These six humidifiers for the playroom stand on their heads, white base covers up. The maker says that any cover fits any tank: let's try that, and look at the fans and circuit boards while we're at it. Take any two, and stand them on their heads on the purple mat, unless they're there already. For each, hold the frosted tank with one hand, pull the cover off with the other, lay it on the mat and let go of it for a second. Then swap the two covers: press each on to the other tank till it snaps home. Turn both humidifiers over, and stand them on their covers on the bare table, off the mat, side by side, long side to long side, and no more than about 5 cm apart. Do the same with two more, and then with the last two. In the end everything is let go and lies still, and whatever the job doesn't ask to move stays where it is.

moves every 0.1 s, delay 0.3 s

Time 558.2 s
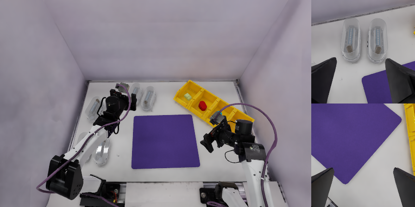C556 R561691332444559559573500569094 L463687387525527593596500474078

L501510500
hold
L500497501
L500496501
L500496501
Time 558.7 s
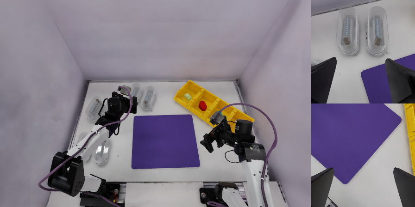C556 R561691332444559559573500569094 L464694386527533590596500472078

L500497501
L499497501
L499498500
L499498500
hold
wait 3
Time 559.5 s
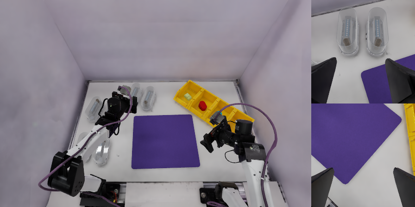C556 R561691332444559559573500569094 L464694386527532591596500472078

hold
hold
hold
hold
hold
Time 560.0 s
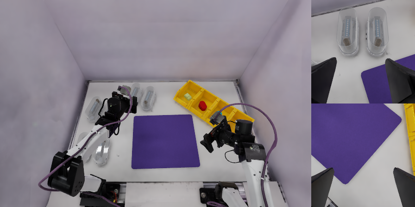C556 R561691332444559559573500569094 L464694386527532591596500472078

hold
hold
hold
hold
hold
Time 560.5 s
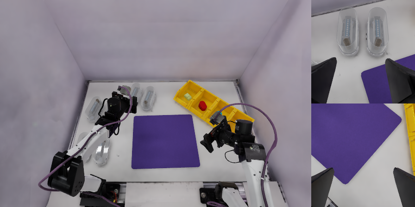C556 R561691332444559559573500569094 L464694386527532591596500472078

done
